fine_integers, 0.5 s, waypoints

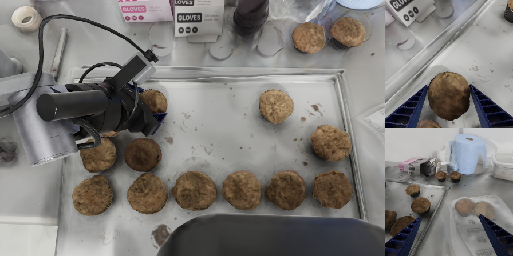R 237 -421 165, 89 35 -29, 36 -93 -4, 103. L 409 119 45, 45 -46 -76, -71 -70 0, 75. Camera 136 27 698, 32 1 -95, 3 -100 0
23678,-42134,16505,-23081,-3905,-17013,10340,40922,11928,4471,25108,-10537,9147,7536

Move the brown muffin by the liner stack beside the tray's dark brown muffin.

23678,-42134,16505,-23081,-3906,-17013,10340,40887,11884,6739,25099,-10576,9194,7792
